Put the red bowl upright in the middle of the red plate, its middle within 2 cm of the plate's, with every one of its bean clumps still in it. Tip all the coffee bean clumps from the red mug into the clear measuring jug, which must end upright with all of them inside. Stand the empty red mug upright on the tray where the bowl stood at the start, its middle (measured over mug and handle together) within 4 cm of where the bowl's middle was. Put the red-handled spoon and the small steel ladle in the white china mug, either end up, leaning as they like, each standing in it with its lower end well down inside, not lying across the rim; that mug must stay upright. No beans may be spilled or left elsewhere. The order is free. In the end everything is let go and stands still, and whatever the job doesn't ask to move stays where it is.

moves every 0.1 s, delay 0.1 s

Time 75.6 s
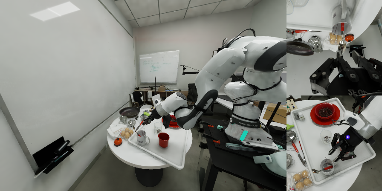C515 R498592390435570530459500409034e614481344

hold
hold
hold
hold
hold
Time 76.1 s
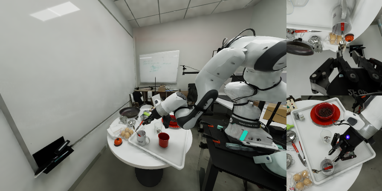C515 R498592390435570530459500409034e614481344

hold
hold
hold
hold
hold
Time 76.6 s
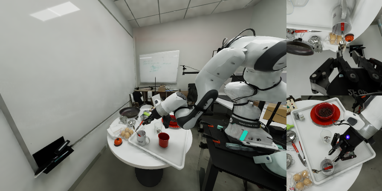C515 R498592390435570530459500409034e614481344

done
